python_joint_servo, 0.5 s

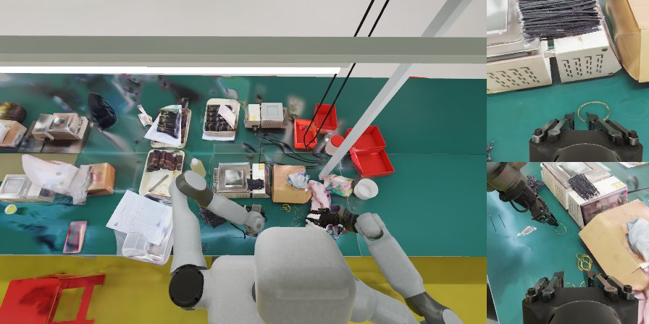R joints 56 -26 -107 123 31 -23 -50, 308 -258 170, 29 58 -76, 89 -46 -1, 32. L joints 160 78 -76 -105 -133 -22 -59, 382 -15 15, 49 -9 -87, -17 -99 0, 20. Camera 29 58 1330, 44 0 -90, 1 -100 0
right.servo_j([0.973, -0.452, -1.862, 2.147, 0.549, -0.410, -0.879])
right.gripper.move(0.032)
left.servo_j([2.799, 1.359, -1.332, -1.841, -2.314, -0.375, -1.025])
left.gripper.move(0.020)

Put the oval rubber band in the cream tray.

left.servo_j([2.807, 1.364, -1.325, -1.827, -2.312, -0.379, -1.019])
left.gripper.move(0.019)
